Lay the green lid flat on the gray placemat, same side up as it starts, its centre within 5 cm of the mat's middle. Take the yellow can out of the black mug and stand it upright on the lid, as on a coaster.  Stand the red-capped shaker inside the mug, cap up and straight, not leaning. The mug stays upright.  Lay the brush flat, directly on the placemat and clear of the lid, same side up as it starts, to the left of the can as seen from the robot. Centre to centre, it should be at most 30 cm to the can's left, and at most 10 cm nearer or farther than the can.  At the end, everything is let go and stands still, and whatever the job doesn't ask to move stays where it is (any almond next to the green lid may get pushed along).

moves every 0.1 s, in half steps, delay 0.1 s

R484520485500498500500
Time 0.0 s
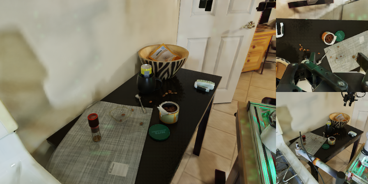C535 R556533415489597480447477418088e648473343

R466542472502496501500
R466540472
R458552464502492501500
R455558461502490501500
R448568456504488501500
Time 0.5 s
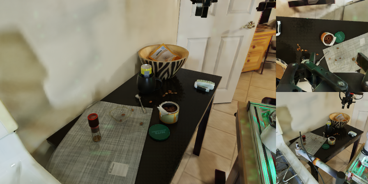C535 R552539411491598481450479416088e647472343

R456556464501490503500
R457560462501490503500
R457562462503488503500
R452568458503484503500
R459556462503486503500
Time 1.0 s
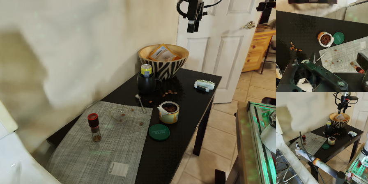C535 R544551405493598483456481412088e645471345

R459558462503484503500
R456562464503482503500
R451570460504480501500
R460558465504482501500
R458560464504482501500
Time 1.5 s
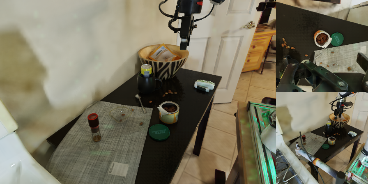C535 R536564398495599486466485407088e640470347

R454562463503480503500
R451570460503478503500
R460558465501482503500
R458560464502480501500
R456562464504478501500
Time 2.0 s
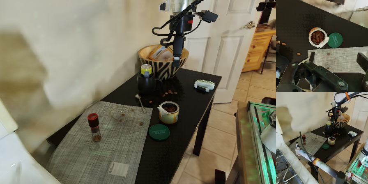C535 R529575392497599488477488403088e633469350

R450570459504476501500
R458558464504482501500
R460562465504482501500
R459566467504480501500
R456574464504476501500
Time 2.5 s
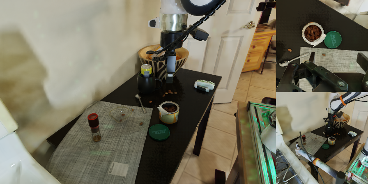C535 R522585386498600491488491401088e624468352

R463562468502480501500
R464566471502482501500
R463570473504480501500
R460578471504478501500
R466564476504482501500
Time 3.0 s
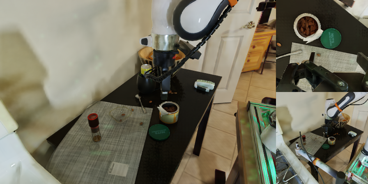C535 R515599379499600494501494400088e611469354

R468570477504482500500
R467574481504482500500
R464582482504480500500
R468568488504482500500
R471574491504482500500
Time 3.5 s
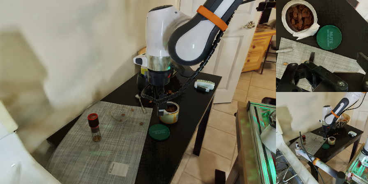C535 R511614375500600496511496401088e598472356

R472580494504482500500
R475584492506482500500
R477574493504484500500
R481566495504488501500
R481554499502490501500
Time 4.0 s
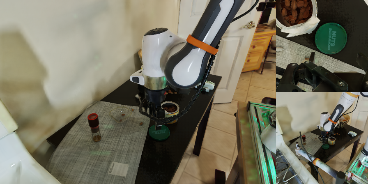C535 R509628373501600499519499402088e586477358

R485544500502492501500
R487536501502494501500
R487530501502494501500
R489524500502494501500
R489522500502494501500
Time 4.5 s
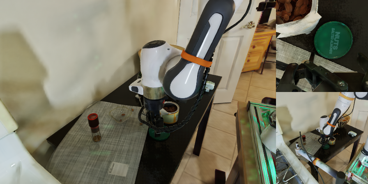C535 R508635373501600499521499402088e579481359

R489520500501494503500
R489520500
R491518501
R491512501
R491506501
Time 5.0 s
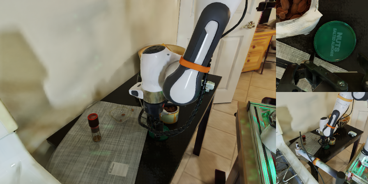C535 R508638373501600499522499402088e576482359

R491500501
R491498501
R494498500
hold
hold
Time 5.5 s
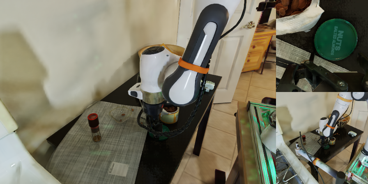C535 R507638373500600500523500403088e576483359

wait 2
R502506501
R501512503
R501516503
R501518503
R503516503
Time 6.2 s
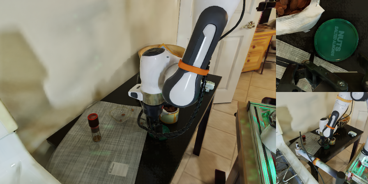C535 R507640373500600500524500403088e575484359

R503512503
R507508505
R509504504
R513500505
R517500505
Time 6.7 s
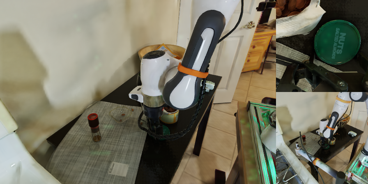C535 R507642373500600500524500403088e573485360

R517500505
R516500502
R517500500
R517500500
R517500500
R517500500
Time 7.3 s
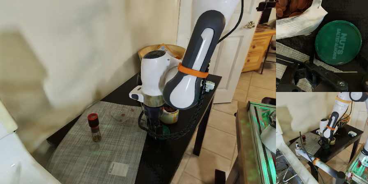C535 R507642373499600500524500403088e573485360

R517500500
R517500500
R515500500
R511500498
R505498498
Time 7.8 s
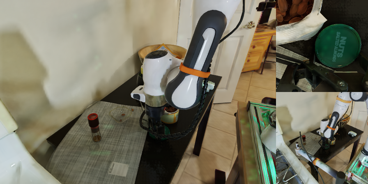C535 R509642374500600500523500403088e574484360

R496496499
R494496498
R494496498
R494496498
R494496498
R494496498
R496496500
R496496500
R495496502
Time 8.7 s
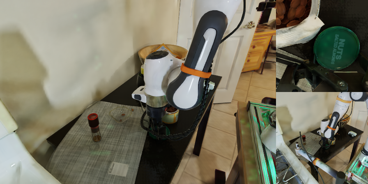C535 R510642373500600500524500403088e574484360

R495496502
R497496501
R497498501501500498474
R499500502501500498474
R499500502501500498477
R502504501500500500478
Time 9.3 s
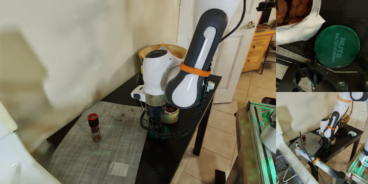C535 R509641373500600500524499403084e574484360

R502504501502500501478
R500504500502500501478
R500504500
R500504500
R500504500
R500504500
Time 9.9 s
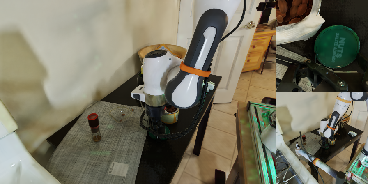C535 R509641373501600500524500403084e574484360

R500504500
hold
hold
hold
hold
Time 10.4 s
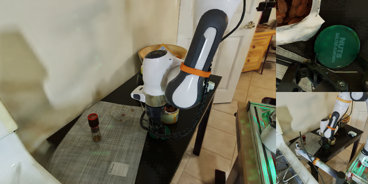C535 R509642373501600500524500403084e574484360

hold
hold
hold
hold
R491480501500504500490
R481458499500508500490
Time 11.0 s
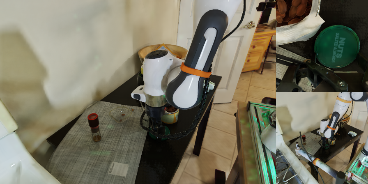C535 R509642373500600500523500403084e574484359

R470454499500524500490
R466452500498538499490
R467458498497548497490
R469466497497552497490
R470472495495556496490
